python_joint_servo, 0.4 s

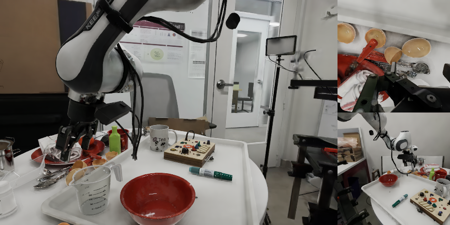R joints 24 66 -19 -74 30 153 -20, 785 132 90, 29 4 -96, -24 97 -3, 78. Camera 344 485 306, 39 -90 -18, -92 -40 2
arm.servo_j([0.422, 1.160, -0.328, -1.289, 0.522, 2.666, -0.357])
arm.gripper.move(0.078)

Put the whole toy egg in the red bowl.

arm.servo_j([0.409, 1.179, -0.315, -1.252, 0.507, 2.654, -0.349])
